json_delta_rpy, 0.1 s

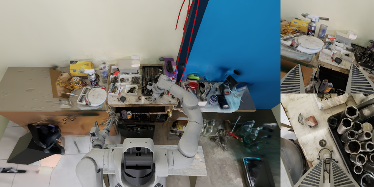R 613 -118 28, 10 19 -98, 90 -43 1, 13. L 332 264 186, 92 0 -39, 13 -94 30, 119. Camera -146 -9 1354, 52 0 -85, 0 -100 0

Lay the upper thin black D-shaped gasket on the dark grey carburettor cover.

{"right": {"position": {"x": 0.1, "y": 0.0, "z": -1.8}, "grip": 0.12}}
